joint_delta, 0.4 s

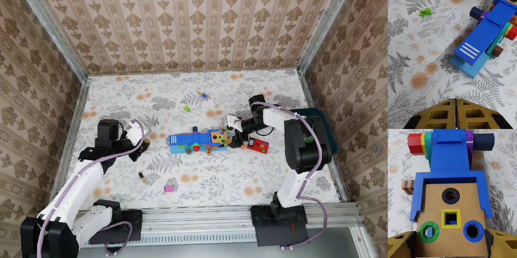R joints 6 105 61 -37 -51 -79, 313 -132 75, -1 77 -64, 100 2 0, 60. L joints -13 58 37 -26 27 28, 261 179 150, 50 -56 -67, -75 -67 0, 0. Camera -138 -9 939, 49 1 -87, -3 -100 -2

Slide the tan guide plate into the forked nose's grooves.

R511497494517490512496
